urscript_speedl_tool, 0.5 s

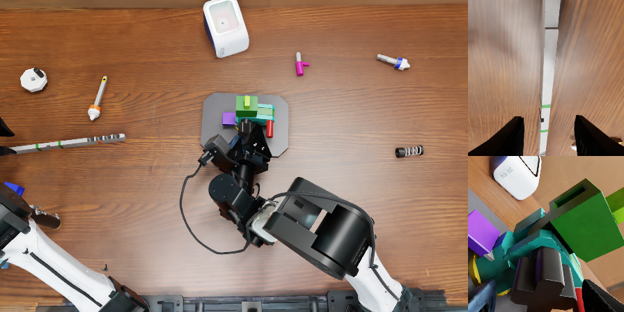R 33 829 325, 18 11 98, 56 -83 -1, 62. L -497 821 299, 23 96 19, -18 -15 97, 37. Camera 896, 0 95 31, 100 0 0

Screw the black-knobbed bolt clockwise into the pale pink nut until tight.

speedl(in_tool([0.000, 0.000, 0.001, -0.09, 0.01, -0.57]), a=5) # right
rq_move(93) # right
speedl(in_tool([0.000, 0.000, 0.000, 0.00, 0.00, 0.00]), a=5) # left
rq_move(162) # left
